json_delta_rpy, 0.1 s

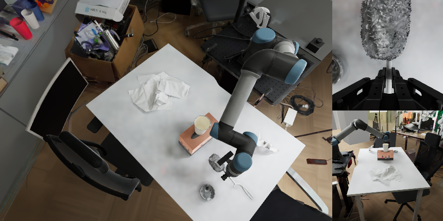R 704 406 47, 0 0 -100, -100 8 0, 10. Camera 1108 362 1288, -30 -35 -89, -75 67 -1

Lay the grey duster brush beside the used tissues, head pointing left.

{"arm": {"position": {"x": -7.1, "y": -4.4, "z": 22.5}, "grip": 0.00}}
